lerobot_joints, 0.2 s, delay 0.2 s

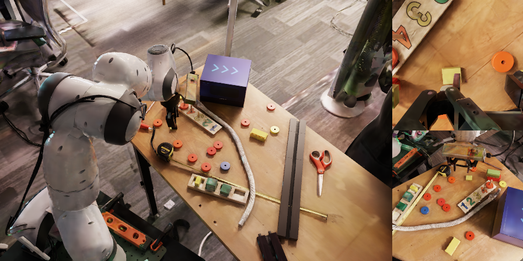R joints -24 10 39 -130 -19 138 -95, 527 111 86, 6 -11 -99, -85 -53 1, 54. Camera -150 -483 1135, 51 37 -78, 59 -81 0
{"j1.pos": -24.5, "j2.pos": 10.3, "j3.pos": 38.5, "j4.pos": -129.8, "j5.pos": -19.1, "j6.pos": 137.7, "j7.pos": -95.1, "grip.pos": 66}

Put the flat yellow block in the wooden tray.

{"j1.pos": -24.0, "j2.pos": 19.5, "j3.pos": 39.6, "j4.pos": -121.8, "j5.pos": -16.6, "j6.pos": 134.9, "j7.pos": -99.8, "grip.pos": 66}
